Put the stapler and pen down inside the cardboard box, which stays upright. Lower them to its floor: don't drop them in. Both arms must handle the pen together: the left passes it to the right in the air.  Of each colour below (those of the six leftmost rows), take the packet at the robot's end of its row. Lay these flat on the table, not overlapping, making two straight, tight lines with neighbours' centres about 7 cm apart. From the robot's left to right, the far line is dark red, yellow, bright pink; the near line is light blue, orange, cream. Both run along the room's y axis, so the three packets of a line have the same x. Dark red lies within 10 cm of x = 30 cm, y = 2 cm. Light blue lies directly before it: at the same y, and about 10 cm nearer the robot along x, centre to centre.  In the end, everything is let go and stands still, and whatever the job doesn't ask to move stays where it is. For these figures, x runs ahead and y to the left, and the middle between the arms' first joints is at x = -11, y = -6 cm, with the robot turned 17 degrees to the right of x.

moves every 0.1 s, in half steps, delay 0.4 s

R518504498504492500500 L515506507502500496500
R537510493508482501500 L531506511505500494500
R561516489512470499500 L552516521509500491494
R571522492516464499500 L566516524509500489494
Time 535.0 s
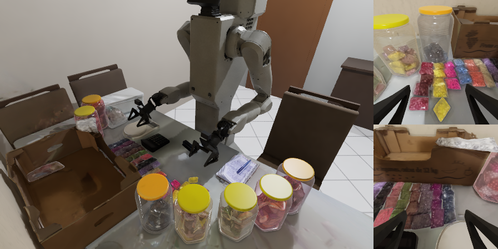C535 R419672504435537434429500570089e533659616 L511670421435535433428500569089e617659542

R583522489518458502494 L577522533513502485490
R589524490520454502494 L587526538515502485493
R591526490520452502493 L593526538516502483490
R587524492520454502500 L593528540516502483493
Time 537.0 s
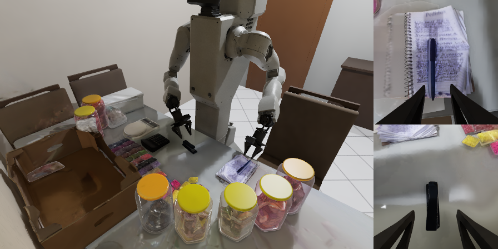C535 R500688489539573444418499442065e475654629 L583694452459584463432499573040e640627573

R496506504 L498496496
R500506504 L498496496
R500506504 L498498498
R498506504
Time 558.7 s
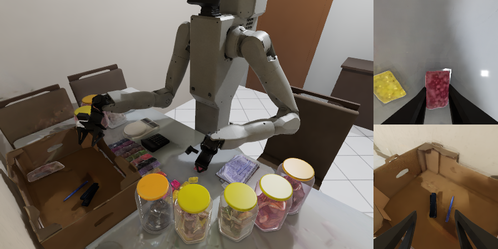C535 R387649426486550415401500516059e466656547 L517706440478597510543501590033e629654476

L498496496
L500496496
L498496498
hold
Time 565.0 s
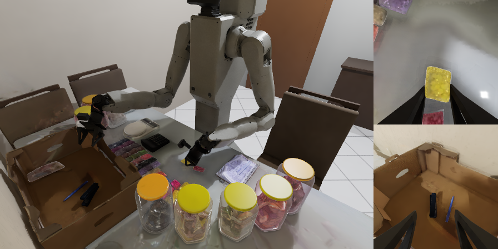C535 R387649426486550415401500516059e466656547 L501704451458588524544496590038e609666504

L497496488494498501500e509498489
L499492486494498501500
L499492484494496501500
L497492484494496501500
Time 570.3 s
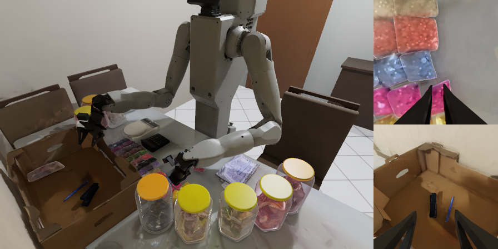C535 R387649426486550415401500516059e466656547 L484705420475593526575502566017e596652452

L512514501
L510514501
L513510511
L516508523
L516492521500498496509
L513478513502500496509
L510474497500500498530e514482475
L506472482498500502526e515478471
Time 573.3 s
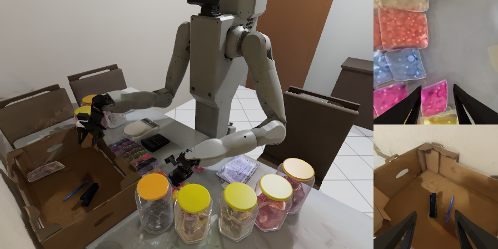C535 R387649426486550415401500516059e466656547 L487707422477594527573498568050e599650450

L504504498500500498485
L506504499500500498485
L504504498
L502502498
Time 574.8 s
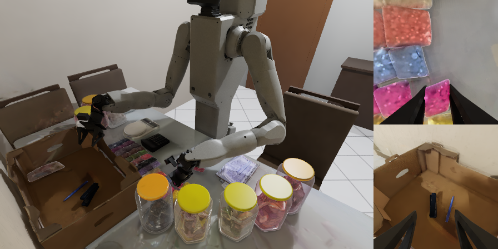C535 R387649426486550415401500516059e466656547 L487707421477594526572499569035e600649450

L476494636504486502490
L475504628504488502490
L476498610504488504490
L481500581504490504490
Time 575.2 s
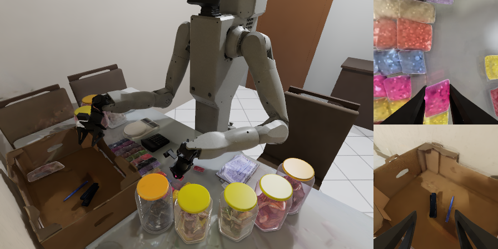C535 R387649426486550415401500516059e466656547 L487696429475595520562500579035e603651453

L483504561502492504490
L486514545502494504490e489530559
L489518535e488530563
L491520537506502503490
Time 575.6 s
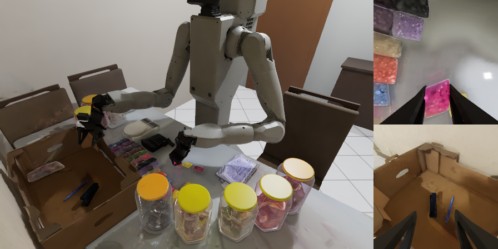C535 R387649426486550415401500516059e466656547 L484700450474595519556498583035e604656461

L491518533506504503490
L491508513e489514533
L494506505e489516539
L493506513502500502504
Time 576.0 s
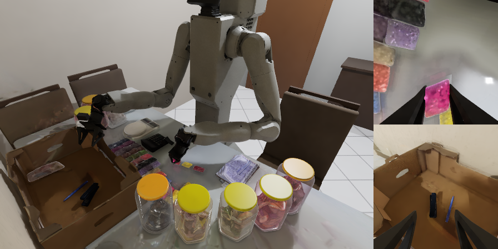C535 R387649426486550415401500516059e466656547 L482703455472595517552500586035e603660470

L492504525
L493498513
L493496507e492506517
L495496508e494506518
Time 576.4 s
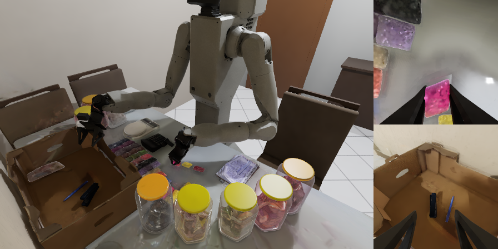C535 R387649426486550415401500516059e466656547 L482706455472595516552501586035e602662476

L493496509
L495494512
L495494510
L497494506
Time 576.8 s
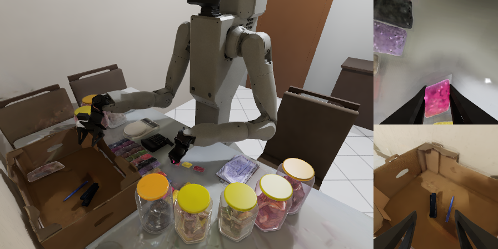C535 R387649426486550415401500516059e466656547 L482707457472595517552500585035e601663478

L498496504
hold
hold
L500498500500500500517
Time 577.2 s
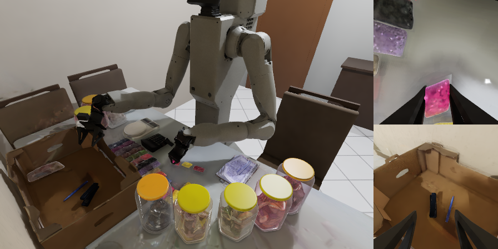C535 R387649426486550415401500516059e466656547 L482707458472594518552499585035e601663479

L500500500500500500517
L500476500500500500512
L498452498e492502503
L491440467e479500488
L480442430500498504500
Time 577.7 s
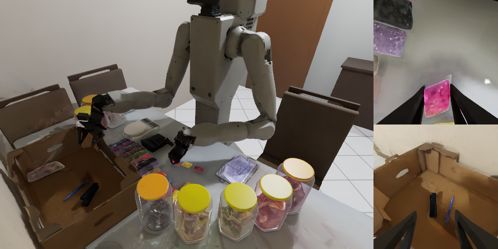C535 R387649426486550415401500516059e466656547 L482707458472594518553499585049e600663479

L471462397500498504505
L469486375500498504505
L474504383500500502505
L477508400
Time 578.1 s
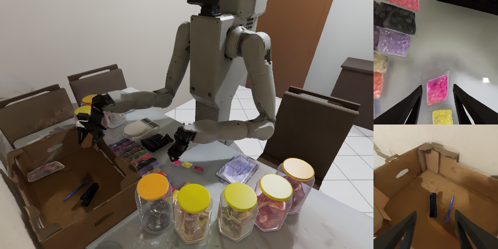C535 R387649426486550415401500516059e466656547 L481698455472594520553498585050e598663476

L481508424e474482456
L483508444502500502500e481484462
L490506459
L497506466
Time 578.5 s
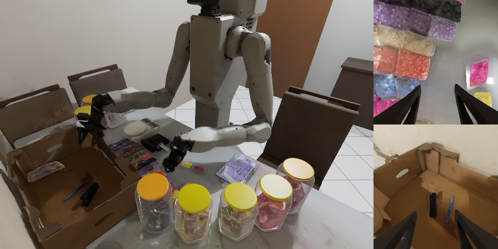C535 R387649426486550415401500516059e466656547 L477697431470593520553499585055e590660468

L500502480
L499500490
L498498496
L498498496
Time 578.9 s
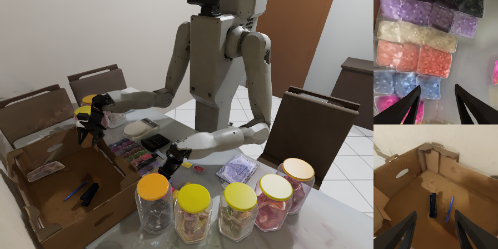C535 R387649426486550415401500516059e466656547 L473699424469593521554498584055e586659463

L499496494
L499496494
L498498496
hold
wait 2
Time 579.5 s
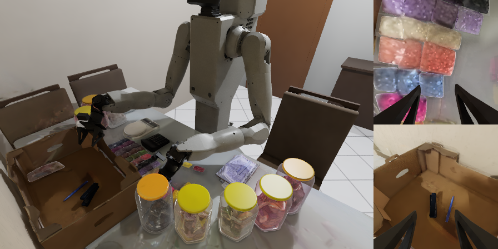C535 R387649426486550415401500516059e466656547 L473699424469593521554498584055e586658462

hold
L502508500500498500500
L502516500500496500500
L504524502
L506526505
L501526506
L500524504
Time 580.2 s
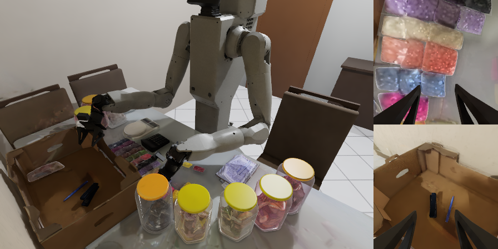C535 R387649426486550415401500516059e466656547 L473699423469593520553499585055e586658462

L500522504e504500498
L499522506e506498499
L502516504500500500469
L504508498500498500469
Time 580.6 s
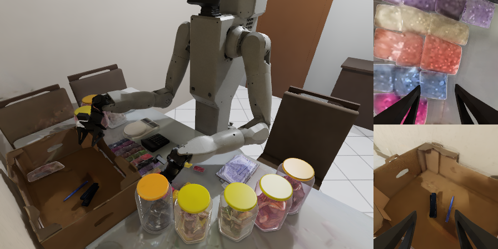C535 R387649426486550415401500516059e466656547 L474704422469593520552499585055e586659463

L504502500500500500481
L504502502500500500484
L504502502500500500484
L504504502502500498484
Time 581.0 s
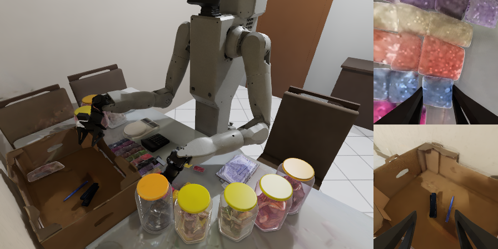C535 R387649426486550415401500516059e466656547 L473707423468593520552500586042e586659464

L502502502
hold
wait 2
L504476500
L506450505500498500490
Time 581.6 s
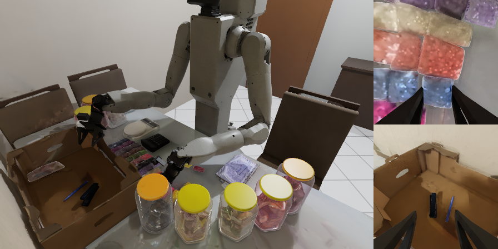C535 R387649426486550415401500516059e466656547 L473707423468593520552499586041e586659463

L528432521498494502490
L549422540498492502490
L583456565498494500490
L605494581498494500490
L618514599500494498490e632502572
L627512609502492498490e639496588
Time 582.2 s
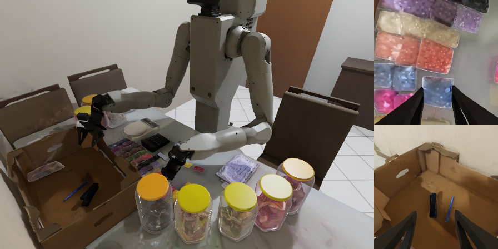C535 R387649426486550415401500516059e466656547 L477697426467592520549499587041e591658463

L633504614500492500490e644488603
L640500617500490500490e650480620
L640500619500490500490e645474631
L642500623500490500490e644468645
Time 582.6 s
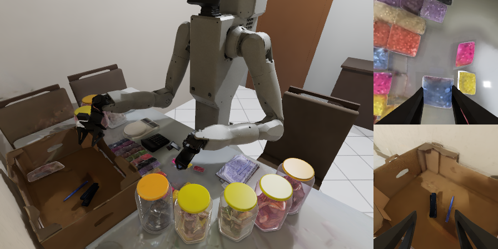C535 R387649426486550415401500516059e466656547 L495695440468593519546498589041e611658472

L633514614500492500490e625468649
L621524605500492500490e609468650
L599534585500494500490e582474640
L576542571e557480623
